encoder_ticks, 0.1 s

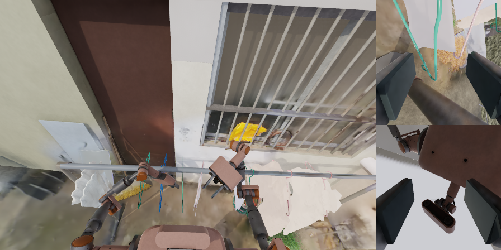R joints 164 -88 -99 -84 130 108 137, 238 -119 1765, -69 70 -17, -63 -70 -33, 47. L joints -130 -78 140 -114 -64 88 -54, 404 54 1416, -7 -64 -76, -34 -70 63, 46. Camera -49 -1 2470, 71 -2 -71, 1 -100 4
3910,1042,927,1095,3527,3282,3606,47,567,1166,3638,748,1320,3044,1438,46

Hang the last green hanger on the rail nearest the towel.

3910,1042,927,1095,3527,3282,3606,45,558,1174,3628,741,1306,3052,1434,45
